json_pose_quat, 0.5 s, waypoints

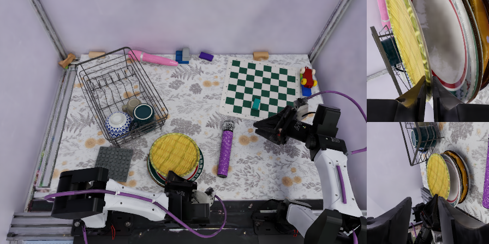R 261 -210 220, 59 73 -35, -13 -35 -93, 36. L 146 70 86, 85 -11 -52, -52 6 -85, 6. Camera -161 46 979, 50 -1 -87, -1 -100 1
{"right": {"position": [0.261, -0.210, 0.220], "rotation": [0.523, -0.791, 0.226, -0.221], "gripper": 0.036}, "left": {"position": [0.146, 0.070, 0.086], "rotation": [0.321, -0.576, 0.655, -0.368], "gripper": 0.006}}

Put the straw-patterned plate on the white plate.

{"left": {"position": [0.143, 0.069, 0.070], "rotation": [0.316, -0.581, 0.653, -0.370], "gripper": 0.000}}
